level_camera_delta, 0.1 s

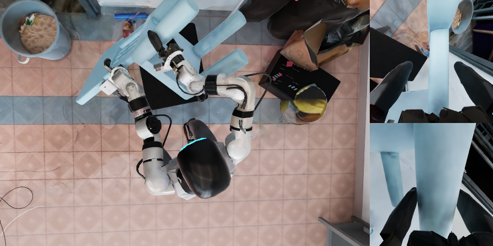R -9 840 247, -55 26 79, -65 -73 -21, 64. L -176 1007 163, -27 89 36, -69 -44 58, 82. Camera 1801, 9 99 -5, 100 -9 0

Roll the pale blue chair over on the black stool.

R500500500500500500459 L503490493498504507501
